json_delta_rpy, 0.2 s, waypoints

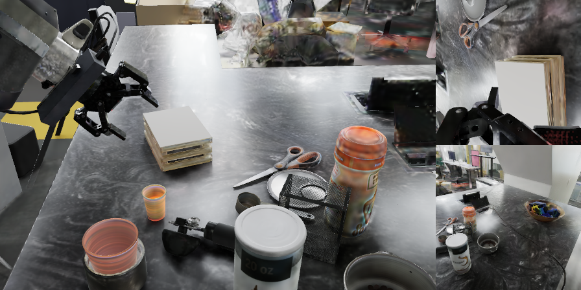R 375 446 109, 69 2 -72, -72 5 -69, 90. Camera 353 -280 494, 20 83 -52, 97 -23 0

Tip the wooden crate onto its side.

{"arm": {"position": {"x": 13.7, "y": 34.0, "z": 4.1}, "rotation": {"roll": -0.6, "pitch": -9.9, "yaw": 4.0}}}
